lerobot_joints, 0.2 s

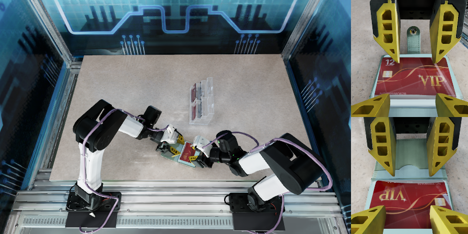R joints 34 85 9 38 -29 -22, 192 -75 28, 29 79 -55, 94 -34 0, 41. L joints -33 118 49 10 64 55, 218 -20 23, -31 -87 -39, -94 33 1, 44. Camera -169 -12 933, 51 1 -86, 1 -100 -1
{"right_j1.pos": 33.8, "right_j2.pos": 85.4, "right_j3.pos": 9.2, "right_j4.pos": 37.6, "right_j5.pos": -28.9, "right_j6.pos": -21.9, "right_grip.pos": 44, "left_j1.pos": -33.5, "left_j2.pos": 117.8, "left_j3.pos": 48.6, "left_j4.pos": 10.5, "left_j5.pos": 63.5, "left_j6.pos": 55.3, "left_grip.pos": 48}

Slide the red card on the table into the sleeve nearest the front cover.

{"right_j1.pos": 33.8, "right_j2.pos": 85.4, "right_j3.pos": 9.2, "right_j4.pos": 37.6, "right_j5.pos": -28.9, "right_j6.pos": -21.9, "right_grip.pos": 45, "left_j1.pos": -33.7, "left_j2.pos": 118.0, "left_j3.pos": 48.3, "left_j4.pos": 9.8, "left_j5.pos": 63.4, "left_j6.pos": 55.4, "left_grip.pos": 47}
